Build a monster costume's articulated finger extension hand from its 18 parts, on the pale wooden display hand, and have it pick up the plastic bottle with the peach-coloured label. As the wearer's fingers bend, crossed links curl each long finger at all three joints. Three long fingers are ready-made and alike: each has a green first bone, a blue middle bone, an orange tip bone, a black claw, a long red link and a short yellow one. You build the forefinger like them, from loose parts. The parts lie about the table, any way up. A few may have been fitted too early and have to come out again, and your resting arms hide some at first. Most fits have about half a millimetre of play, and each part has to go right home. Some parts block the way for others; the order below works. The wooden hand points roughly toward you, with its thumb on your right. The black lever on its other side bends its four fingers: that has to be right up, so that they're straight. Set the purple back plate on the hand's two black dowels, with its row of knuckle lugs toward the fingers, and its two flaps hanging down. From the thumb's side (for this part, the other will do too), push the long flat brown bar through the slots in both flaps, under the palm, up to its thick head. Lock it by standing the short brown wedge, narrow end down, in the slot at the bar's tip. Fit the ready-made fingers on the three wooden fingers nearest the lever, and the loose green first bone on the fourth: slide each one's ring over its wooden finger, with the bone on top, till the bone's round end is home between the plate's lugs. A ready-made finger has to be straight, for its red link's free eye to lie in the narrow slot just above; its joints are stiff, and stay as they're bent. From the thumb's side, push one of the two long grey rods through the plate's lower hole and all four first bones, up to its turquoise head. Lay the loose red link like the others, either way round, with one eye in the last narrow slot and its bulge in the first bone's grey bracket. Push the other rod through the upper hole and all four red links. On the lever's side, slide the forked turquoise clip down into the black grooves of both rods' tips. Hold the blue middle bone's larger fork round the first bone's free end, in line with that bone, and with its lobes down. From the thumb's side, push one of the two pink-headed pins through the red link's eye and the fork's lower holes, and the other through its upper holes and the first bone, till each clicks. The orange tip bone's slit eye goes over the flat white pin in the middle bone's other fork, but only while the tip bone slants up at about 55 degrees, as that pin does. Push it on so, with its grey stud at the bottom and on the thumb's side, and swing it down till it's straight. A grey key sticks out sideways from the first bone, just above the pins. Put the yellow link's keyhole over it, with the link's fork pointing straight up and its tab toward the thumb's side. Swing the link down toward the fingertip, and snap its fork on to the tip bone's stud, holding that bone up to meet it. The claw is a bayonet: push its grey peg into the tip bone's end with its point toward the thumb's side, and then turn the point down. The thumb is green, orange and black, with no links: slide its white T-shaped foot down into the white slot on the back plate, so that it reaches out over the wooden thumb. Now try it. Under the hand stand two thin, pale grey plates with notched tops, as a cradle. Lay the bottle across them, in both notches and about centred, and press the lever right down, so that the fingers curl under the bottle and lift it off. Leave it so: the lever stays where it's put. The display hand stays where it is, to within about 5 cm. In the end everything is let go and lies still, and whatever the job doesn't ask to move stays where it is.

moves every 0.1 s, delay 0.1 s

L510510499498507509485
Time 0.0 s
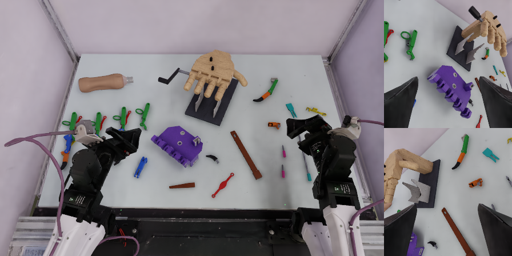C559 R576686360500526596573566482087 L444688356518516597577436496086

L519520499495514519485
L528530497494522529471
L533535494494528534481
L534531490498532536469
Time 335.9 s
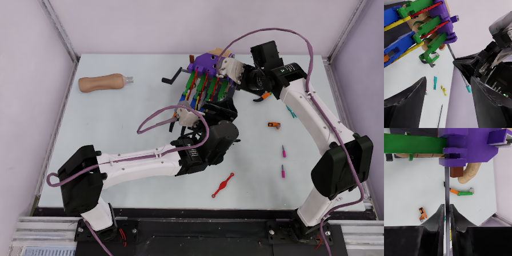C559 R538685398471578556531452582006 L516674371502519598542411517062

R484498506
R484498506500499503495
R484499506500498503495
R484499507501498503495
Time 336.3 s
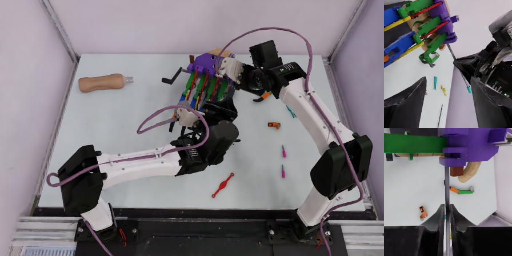C559 R538685397473578556532452582006 L516674371502519598542411517062

R484499507501498503495
R484499506501498503495
R485499506501498504495
R488498504501498504495
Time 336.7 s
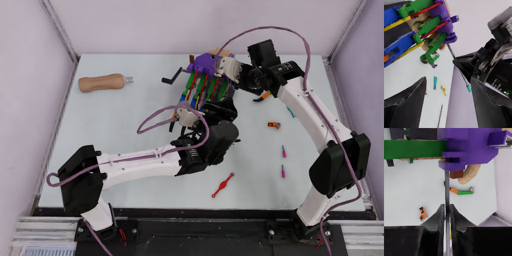C559 R537685398473578556532453582006 L516674371502519598542411517062

R491498503501498503495
R491498503501498503495
R491498503501498503495
R492498503501498503495
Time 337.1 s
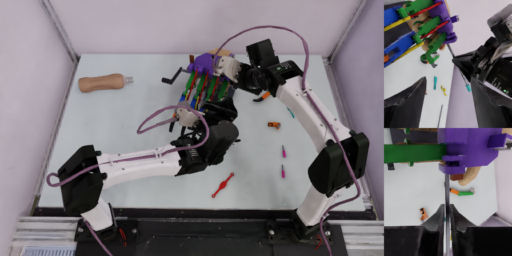C559 R536685398473579556532453582006 L516674371502519598542411517062

R492498503501498503495
R492497502501498503495
R491497501501498503495
R491496501502498503495
R492494501502498503495
R492494502502498503495
R492494503502498503495
R493494504502498503495
R493494505502498503495
R493495506502498503495
R493496506502498503495
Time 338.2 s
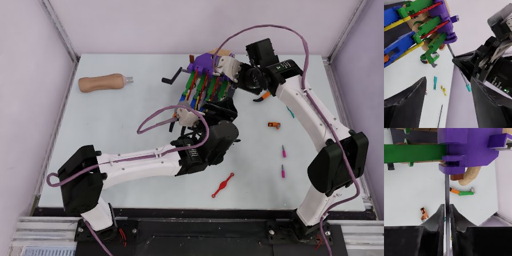C559 R536685398473579555532454583006 L516674371502519598542411517062

R493497507502498503495
R493499507503498503495
R493500507503498503495
R493501506503498503495
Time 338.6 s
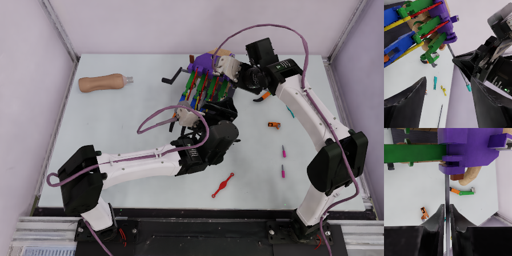C559 R536685398473579555532454583006 L516674371502519598542411517062

R493501506503498503495
R493502505503498503495
R492503504503498503495
R492503503503498503495
R492503502503498503495
R491502501503498503495
R491501500503498503495
R491500499502498503495
R492499498502498503495
R492498498502498503495
R492497499502498503495
R492496499502497503495
R492496500502497503495
R493496501502497503495
R493497502502498503495
R493498502502498503495
R493498502503497503495
R493498502502497503495
R493498502502497503495
R493498502502497503495
R493498502502497503495
R493498502502497503495
R493498502502498503495
R493498502502497503495
R491499504502497503495
R488500506502497503495
R487500506502497503495
R485501508503498503495
R500500500500500500495
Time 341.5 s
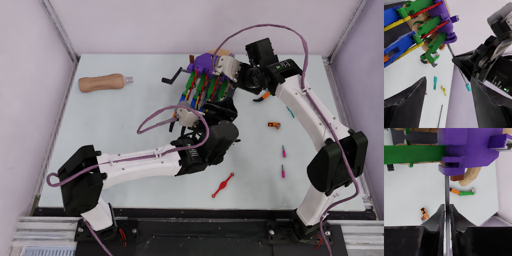C559 R536685399473579555533454583006 L516674371502519598542411517062

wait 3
R502500500501499501495
R504501500
R505502500502498502495
R507502500503498503495
R507502500503498502495
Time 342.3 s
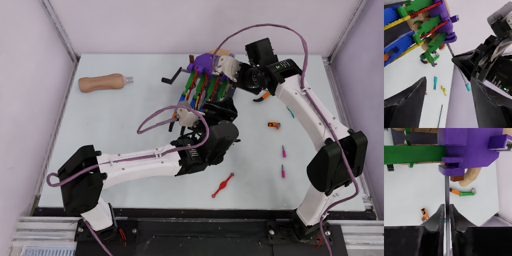C559 R535685399472579555533454583006 L516674371502519598542411517062

R509501499
R516500496
R518500495500501497495
R518500495500502497495
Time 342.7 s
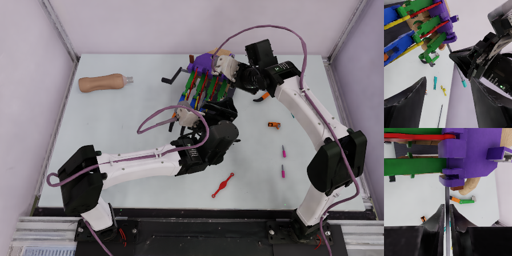C559 R533686400467576555533454583006 L516674371502519598542411517062

R517500495500501497495
R516500494500502496495
R515500494500502496495
R512500495499502497495
